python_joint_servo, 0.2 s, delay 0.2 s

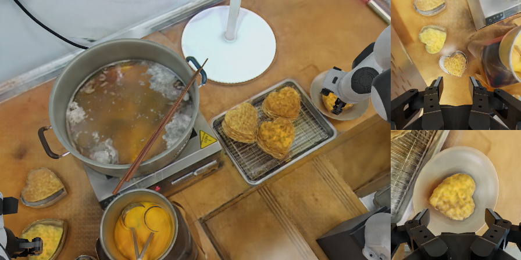R joints 20 38 -46 -129 -118 188 30, 438 -571 126, 19 -38 -90, 45 -78 43, 85. L joints 4 -21 7 -140 3 120 -13, 421 458 422, 0 0 -100, -39 -92 0, 40. Camera 196 171 1182, 34 -20 -92, -51 -86 0
right.servo_j([0.343, 0.667, -0.798, -2.256, -2.060, 3.290, 0.521])
right.gripper.move(0.085)
left.servo_j([0.065, -0.359, 0.130, -2.447, 0.055, 2.091, -0.220])
left.gripper.move(0.040)

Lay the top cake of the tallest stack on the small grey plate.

right.servo_j([0.842, 0.556, -1.180, -2.481, -1.975, 3.184, 0.535])
